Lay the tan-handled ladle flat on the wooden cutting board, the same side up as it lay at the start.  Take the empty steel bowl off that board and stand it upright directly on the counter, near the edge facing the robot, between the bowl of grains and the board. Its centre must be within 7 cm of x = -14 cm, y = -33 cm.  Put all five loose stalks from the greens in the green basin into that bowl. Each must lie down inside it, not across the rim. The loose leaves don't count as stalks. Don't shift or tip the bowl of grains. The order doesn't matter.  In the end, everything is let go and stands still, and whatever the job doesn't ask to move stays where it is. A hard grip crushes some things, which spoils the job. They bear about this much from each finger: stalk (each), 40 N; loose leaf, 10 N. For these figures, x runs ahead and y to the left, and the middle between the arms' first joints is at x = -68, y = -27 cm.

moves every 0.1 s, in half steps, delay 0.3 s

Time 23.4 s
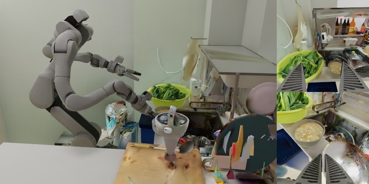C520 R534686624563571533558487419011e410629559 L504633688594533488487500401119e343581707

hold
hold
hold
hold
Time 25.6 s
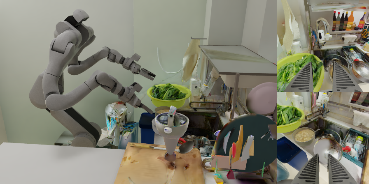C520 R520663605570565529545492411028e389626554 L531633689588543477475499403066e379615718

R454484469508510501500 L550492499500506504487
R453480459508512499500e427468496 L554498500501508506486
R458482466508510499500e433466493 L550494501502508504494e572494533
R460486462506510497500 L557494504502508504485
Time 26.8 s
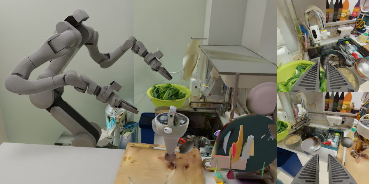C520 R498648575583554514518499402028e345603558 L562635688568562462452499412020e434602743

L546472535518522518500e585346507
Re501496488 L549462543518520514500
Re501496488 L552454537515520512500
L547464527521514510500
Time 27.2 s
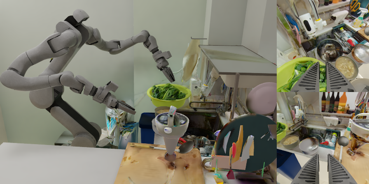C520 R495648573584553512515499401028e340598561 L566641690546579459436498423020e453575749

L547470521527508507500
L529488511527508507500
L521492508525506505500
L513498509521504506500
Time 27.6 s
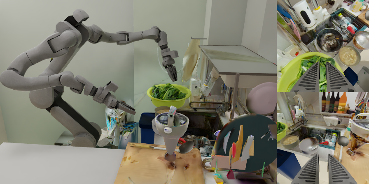C520 R495648573584553512515499401028e340598560 L571641697529590468427500432020e469558744

L510494501510502503500e520468480
L508494501506502501500e514468484
Re501494486 L509494507508502501500
Re500494484 L509498505510502501500
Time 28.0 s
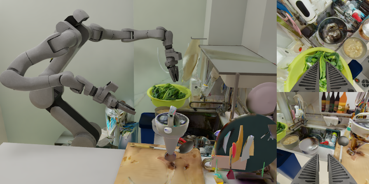C520 R495648573584553512515499401028e340598559 L573643700522596483424506436020e479551735

L506502503510502503500
L502504504508502503500
L504502504508502501500
L503504506508502503500e514474478
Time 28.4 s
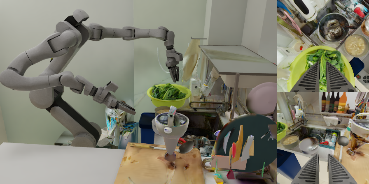C520 R495648573584553512515499401028e340597558 L574644701520597489423509437020e482547732

Le510476485
L514482499
L506492499
hold
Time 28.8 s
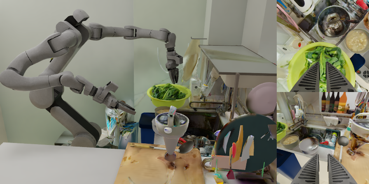C520 R495648573584553512515499401028e340597558 L573646702517598494422510439020e485545728

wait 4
L506518497
L510534497
L502534496
L498530496
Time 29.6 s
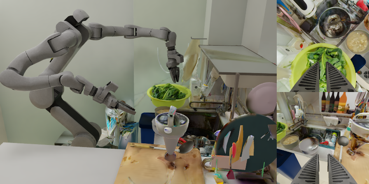C520 R495648573584553512515499401028e340597557 L575645702518598494422511439020e485544727

L502528496
L500530496
L498522496
L498518496
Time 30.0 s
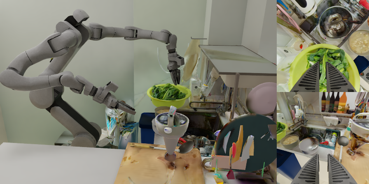C520 R495648573584553512515499401028e340597557 L576650702519598494422511439020e486546726

L500516496
L500516496e503496494
L498516496e504494496
L504506500
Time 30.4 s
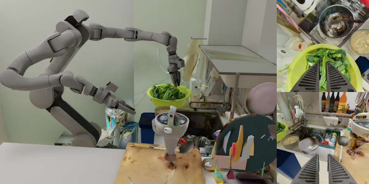C520 R495648573584553512515499401028e340597557 L577654702518598494422511439020e487548725

L502508498
L500510498
L498510496
L498506498
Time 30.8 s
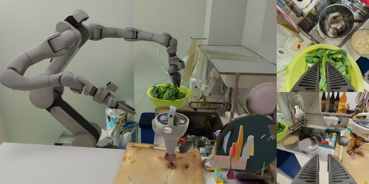C520 R495648573584553512515499401028e340597557 L577656702518598494422511439020e487548724

L496504498500500500494
L496504498500500500494
L494506499500498502491
L496504500500498502492
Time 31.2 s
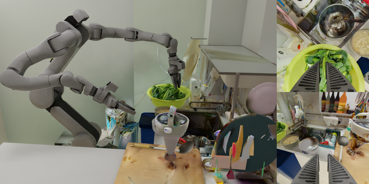C520 R495648573584553512515499401028e340597557 L578657702519598494422511439018e488548724

hold
hold
hold
hold
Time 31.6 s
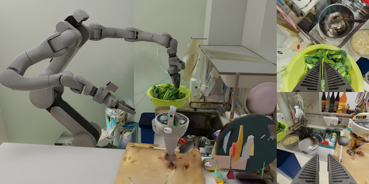C520 R495648573584553512515499401028e340597557 L577657701518598494422511439005e488548724

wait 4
L500480498
L500460498
L497462476500496496500
L491476455497492494500
L477500438496492498500
L473516436498490500500
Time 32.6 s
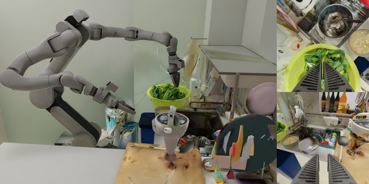C520 R495648573584553512515499401028e340597557 L576653700518598494423510438005e488547724

L470520431498490498500
L483502431499490494500
L486496429497490494500
L486500425497490494500
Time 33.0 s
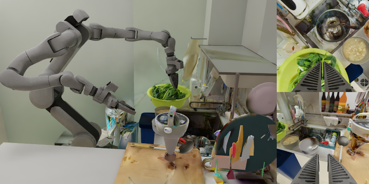C520 R495648573584553512515499401028e340597557 L571654689519598493427509432005e488547723

L487504433499488494500
L481510436498488496500
L477516436498490498500
L477518436498490498500e512502477
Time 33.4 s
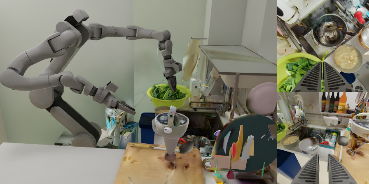C520 R495648573584553512515499401028e340597557 L567655675522597493433510426005e490545720

L481516432496490496500e511492475
L494498428495488492500
L490500427495488494500
L482506427496490496500
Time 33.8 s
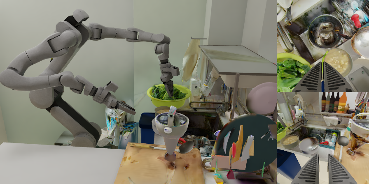C520 R495648573584553512515499401028e340597557 L560660663523597494439509421005e492548716

L478512428498490496500e513492466
L478512428498490496500e512486461
L490496425495488494500
L486500425495488494500
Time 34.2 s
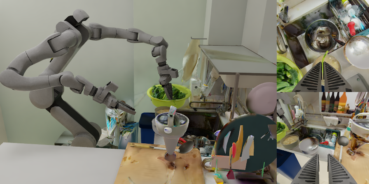C520 R495648573584553512515499401028e340597557 L556662650525597494446509416005e494549711

L478510428496490496500
L472514429496490498500e509494453
L474514428496488498500e508482445
L486498421495488494500
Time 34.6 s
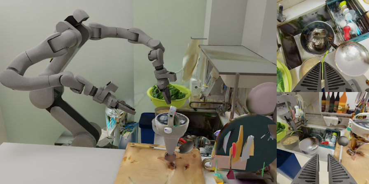C520 R495648573584553512515499401028e340597557 L553663636529596494453508412005e496548703

L484500423495490494500
L480504426495490494500
L480508430498488496500e498480428
L482510427498488496500e496484424
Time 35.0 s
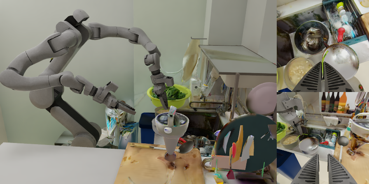C520 R495648573584553512515499401028e340597557 L547667623530595494461507408005e497547693

L492526443495492494500
L494548462
L496562484e494522458
L499554492e494512460
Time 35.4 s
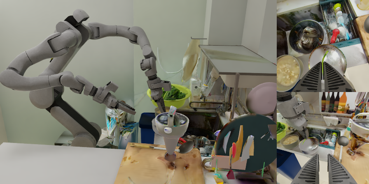C520 R495648573584553512515499401028e340597557 L542671610532595495468506405005e497546680

L505534489
L505516493
L502518496
L504520498e493490469
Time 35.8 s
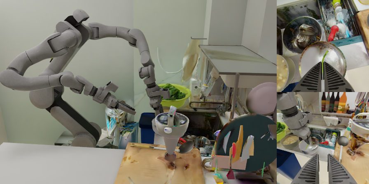C520 R495648573584553512515499401028e340597557 L541682608533594495469506405005e496550673

L502522498e490488465
L513502487
L509504491
L504508498
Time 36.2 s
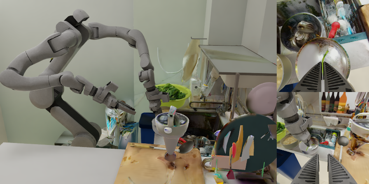C520 R495648573584553512515499401028e340597557 L540688608532595495469506405005e495551670

L502510498e494496483
L504510498e494496481
L507500491
L506502495
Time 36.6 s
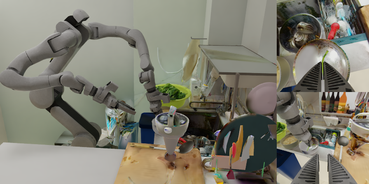C520 R495648573584553512515499401028e340597557 L541689608532594495469505405005e494550667

L504502496500498500513
L502500498500498500513
L500498498500500500509
hold
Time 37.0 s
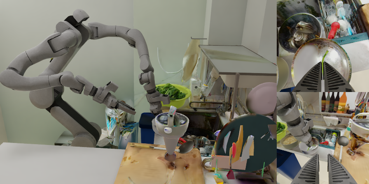C520 R495648573584553512515499401028e340597557 L542691607533594495469506405007e494550665

hold
hold
hold
hold
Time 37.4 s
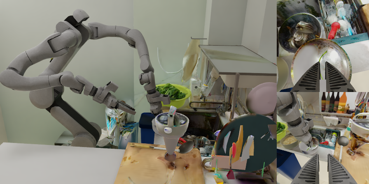C520 R495648573584553512515499401028e340597557 L542691607533594495469506405017e494550665

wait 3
L500454504
L501406508
L509394525500502498500
L511404543502504500500
L508438559502508502500
L509464567504510502500
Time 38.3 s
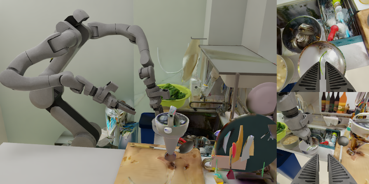C520 R495648573584553512515499401028e340597557 L541680608532594495469505405017e494543669

L506482574504512502500
L506484572504512502500
L504486574504510502500
L506484572504512502500
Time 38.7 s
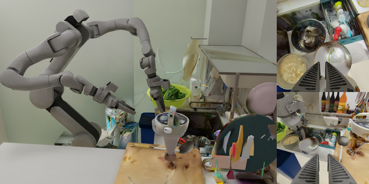C520 R495648573584553512515499401028e340597557 L542669620531595495463507407017e495531680

L506484572504512504500
L506484572504510504500
L504486574504510502500
L504486574502512502500
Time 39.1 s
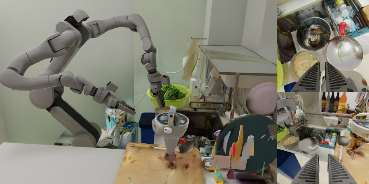C520 R495648573584553512515499401028e340597557 L542666634529596495455509411017e494526690

L504486572502512504500
L504484572504510504500
L504486572504510502500
L502486572504512502500
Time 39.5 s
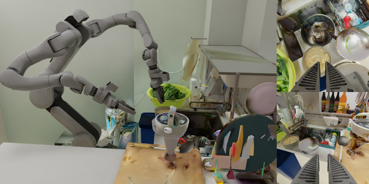C520 R495648573584553512515499401028e340597557 L543664649526596496448511415017e492522699

L502486572504512504500
L502484572504510504500e481498552
L504486574504510502500e480502554
L498490575504510504500
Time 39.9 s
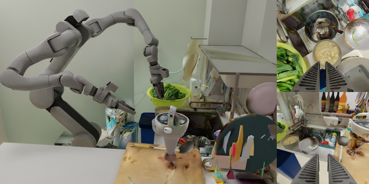C520 R495648573584553512515499401028e340597557 L544661663524597497440512421017e488519708

L498488575504510504500
L502486572504510504500
L502488572502510504500
L502486574504510504500e473504547
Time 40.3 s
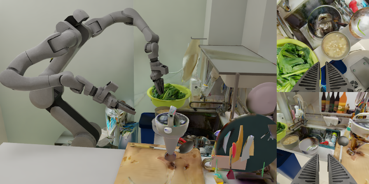C520 R495648573584553512515499401028e340597557 L544659678522597498434514426017e484518717

L502486574504510504500e473506547
L496492575504510504500
L498490575504510504500
L499486570502510504500
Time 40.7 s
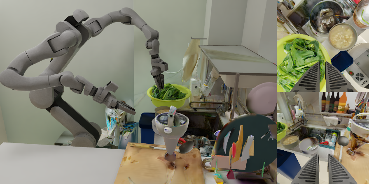C520 R495648573584553512515499401028e340597557 L545655692520598499428514433017e479517725

L503486566502510502500
L506486556502508500500
L504488540502506500500
L502492520
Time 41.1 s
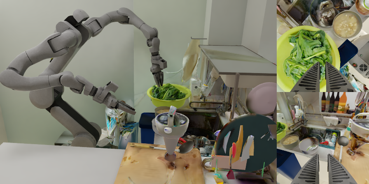C520 R495648573584553512515499401028e340597557 L545654707517598500422514439017e475517731

L504494518500504500500
L502496522
L504494522500502500500
L504496520502502500500
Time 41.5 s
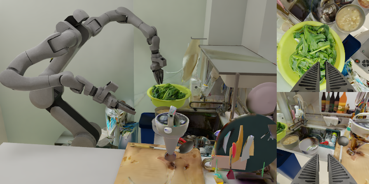C520 R495648573584553512515499401028e340597557 L545652714517599501420515442017e471516734

L504496516
L501498514500502502500
L503498514
L503498512502502500500e495506509
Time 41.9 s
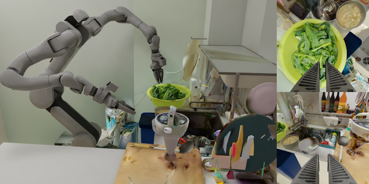C520 R495648573584553512515499401028e340597557 L545651718517599502418515444017e470515735

L503496512e493506511
L493504511
L495504509
L497502506
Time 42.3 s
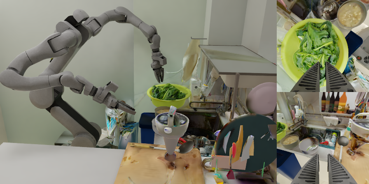C520 R495648573584553512515499401028e340597557 L546650720517599502418515445017e470515735

L498502504
L498502504
L498502504
hold
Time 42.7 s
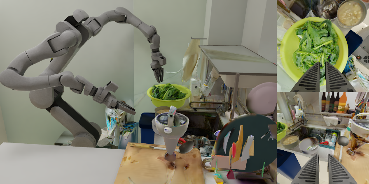C520 R495648573584553512515499401028e340597557 L546651720516599502418515445017e469516736

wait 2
L502518502
L504536504
L504528500
L504524498
L506524497
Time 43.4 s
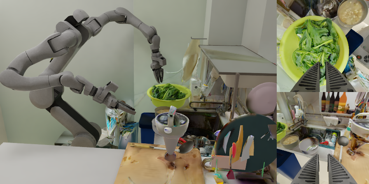C520 R495648573584553512515499401028e340597557 L546653721516599502418515445017e470517736

L504526498
L502518496
L502514496
L504512496
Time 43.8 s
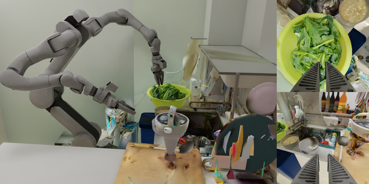C520 R495648573584553512515499401028e340597557 L547658722516599503418515445017e472520735

L504512496
L504512496
L504510496
L504510496
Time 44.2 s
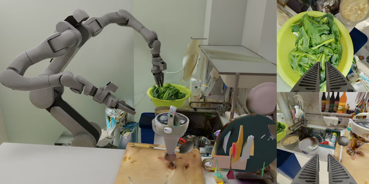C520 R495648573584553512515499401028e340597557 L547661722516599503418515445017e473521735

L504508496
L502504496
L501502494
L501502494498502500494
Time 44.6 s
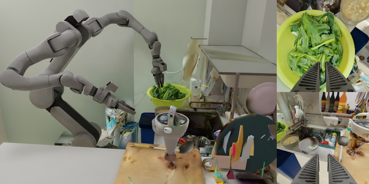C520 R495648573584553512515499401028e340597557 L547663722516599503418515445017e474522734

L501502494498502500494
L499502494498502500492
L498500496
hold
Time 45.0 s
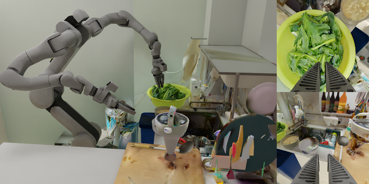C520 R495648573584553512515499401028e340597557 L548663722516599502417515446013e475522734

hold
hold
hold
hold
